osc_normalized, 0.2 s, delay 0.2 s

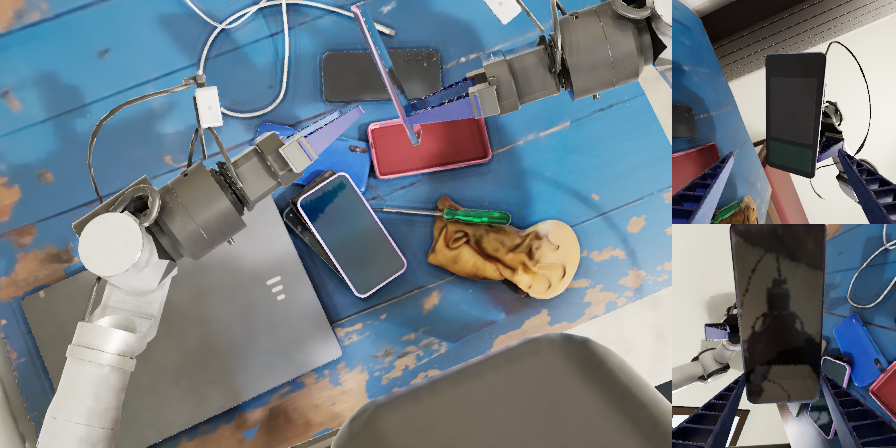R 386 -161 218, 19 95 -26, 39 -32 -86, 75. L 411 -84 223, 27 -96 1, -33 -8 94, 103. Camera 180 19 997, 15 -6 -99, -38 -93 0

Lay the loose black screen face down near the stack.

[0.005, 0.016, 0.010, 0.087, 0.033, -0.058, 0.34, 0.014, -0.028, 0.010, -0.090, 0.034, 0.016, -1.00]
